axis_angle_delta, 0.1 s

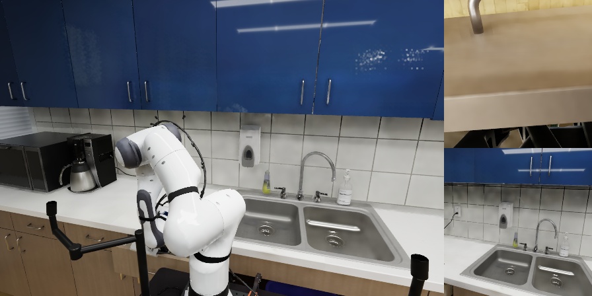R 333 378 61, 22 0 -98, 2 100 0, 39. Camera -513 -185 878, 93 27 -25, 27 -96 0

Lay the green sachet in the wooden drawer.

position: -0.9 0.6 -1.5; rotation: -0.09 0.41 0.91 2.3; gripper: 0.0
